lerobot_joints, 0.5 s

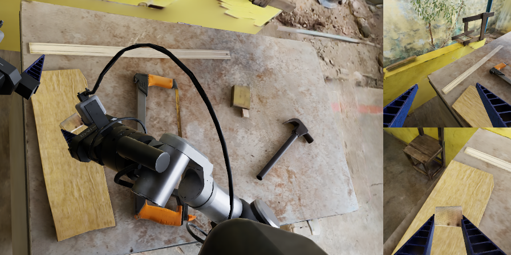R joints -59 -17 52 -108 -34 76 -63, 370 159 61, 39 57 -72, 83 -56 0, 44. L joints 10 42 28 -136 59 48 93, 438 313 204, 92 -27 -27, -28 -96 -1, 103. Camera 66 238 861, 42 -38 -83, 15 -87 47
{"right_j1.pos": -59.0, "right_j2.pos": -16.5, "right_j3.pos": 51.7, "right_j4.pos": -107.6, "right_j5.pos": -34.0, "right_j6.pos": 76.4, "right_j7.pos": -63.0, "right_grip.pos": 42, "left_j1.pos": 9.6, "left_j2.pos": 41.5, "left_j3.pos": 27.6, "left_j4.pos": -135.7, "left_j5.pos": 58.7, "left_j6.pos": 48.2, "left_j7.pos": 93.1, "left_grip.pos": 100}

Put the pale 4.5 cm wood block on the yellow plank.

{"right_j1.pos": -55.9, "right_j2.pos": -16.5, "right_j3.pos": 54.3, "right_j4.pos": -105.0, "right_j5.pos": -31.1, "right_j6.pos": 71.6, "right_j7.pos": -64.2, "right_grip.pos": 3, "left_j1.pos": 9.6, "left_j2.pos": 41.5, "left_j3.pos": 27.6, "left_j4.pos": -135.7, "left_j5.pos": 58.7, "left_j6.pos": 48.2, "left_j7.pos": 93.1, "left_grip.pos": 100}
